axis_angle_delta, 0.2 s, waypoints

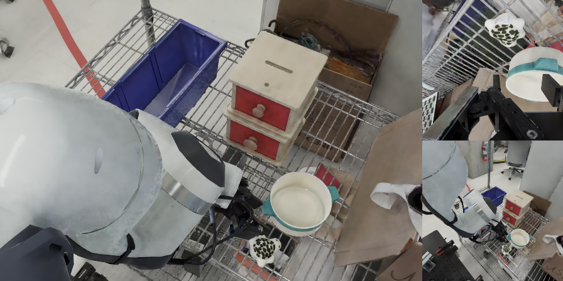R 609 -68 106, 31 -54 -78, 71 68 -19, 54. Camera 281 -184 907, 44 30 -85, 57 -82 0

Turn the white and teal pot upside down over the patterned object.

position: 0.2 2.4 -1.1; rotation: 0.15 -0.96 0.23 6.0
